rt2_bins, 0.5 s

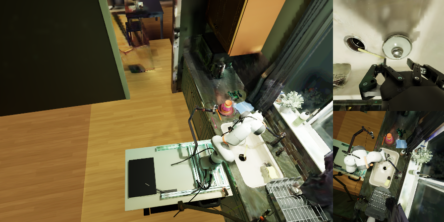R 410 290 -105, 41 -6 -91, 13 99 -1, 74. Camera -558 -589 1702, 7 60 -80, 99 -12 0

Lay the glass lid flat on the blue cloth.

0 127 128 129 128 128 128 39
